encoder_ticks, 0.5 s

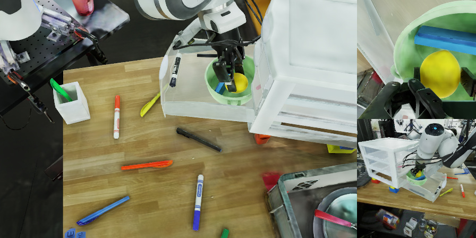R joints 31 36 -10 -109 -63 167 65, 658 265 112, 53 -8 -84, -23 95 -23, 53. Camera 860 -186 777, -32 35 -88, 73 68 1
2400,2458,1930,803,1335,3951,2782,53

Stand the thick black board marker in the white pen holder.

2392,2489,1931,829,1336,3975,2783,64
